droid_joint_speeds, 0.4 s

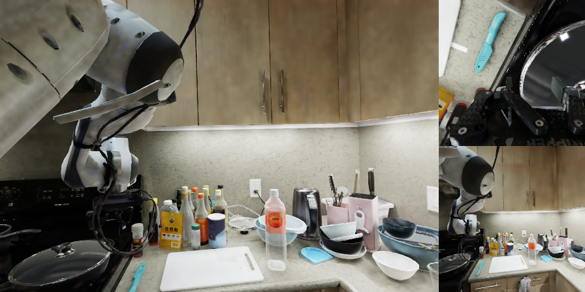R joints -25 38 58 -117 -40 145 0, 537 340 191, 9 21 -97, -83 56 5, 62. Camera 16 -291 493, 92 38 -1, 38 -92 -3

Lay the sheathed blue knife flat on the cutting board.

[0.18, 0.05, -0.30, 0.25, 0.02, -0.21, 0.42, 0.30]
